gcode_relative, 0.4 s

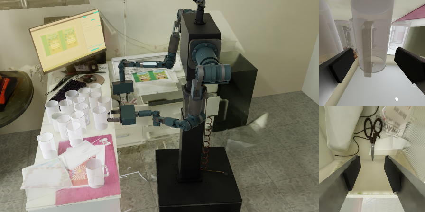R 507 -400 -106, 0 0 -100, -98 -19 0, 40. L 566 56 77, 100 7 0, -7 100 0, 70. Base. Camera 360 1636 1222, -5 -82 -56, -100 6 0

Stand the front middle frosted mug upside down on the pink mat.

T1 G91 G1 X-0.8 Y12.0 Z14.4 A0.0 B0.0 C0.0 S40.3
T2 G91 G1 X-3.7 Y-1.2 Z0.2 A-0.1 B-0.1 C0.3 S0.0
